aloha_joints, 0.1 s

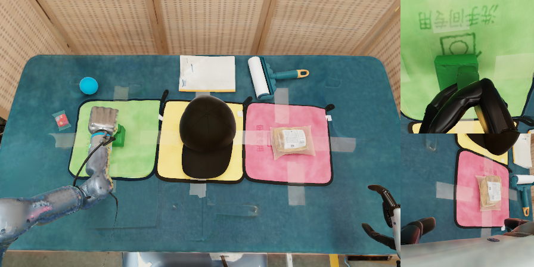R joints 10 -63 -15 -95 -84 106 -2, 300 -413 224, 49 45 -75, 84 0 55, 84, tips -17 83 130, -25 152 137, -35 86 99, -47 84 79, -64 80 73. L joints -68 -97 -3 -56 -3 49 57, 556 273 43, 4 -18 -98, 100 -1 4, 11, tips 23 98 102, 49 116 126, 46 83 83, 57 81 65, 70 83 52. Camera 219 -32 851, 38 2 -93, 3 -100 -1
[-1.186, -1.700, -0.055, -0.969, -0.048, 0.858, 0.998, 0.12, 0.023, 0.098, 0.102, 0.049, 0.116, 0.126, 0.046, 0.083, 0.083, 0.057, 0.081, 0.065, 0.070, 0.083, 0.052, 0.168, -1.108, -0.260, -1.649, -1.457, 1.842, -0.041, 0.88, -0.017, 0.083, 0.130, -0.025, 0.152, 0.137, -0.035, 0.086, 0.099, -0.047, 0.084, 0.079, -0.064, 0.080, 0.073]

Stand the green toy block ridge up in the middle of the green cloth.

[-1.187, -1.702, -0.056, -0.969, -0.050, 0.858, 0.999, 0.48, 0.024, 0.097, 0.104, 0.049, 0.118, 0.127, 0.046, 0.083, 0.083, 0.057, 0.081, 0.065, 0.070, 0.083, 0.052, 0.168, -1.108, -0.260, -1.649, -1.457, 1.842, -0.041, 0.96, -0.017, 0.083, 0.130, -0.025, 0.152, 0.137, -0.035, 0.086, 0.099, -0.047, 0.084, 0.079, -0.064, 0.080, 0.073]
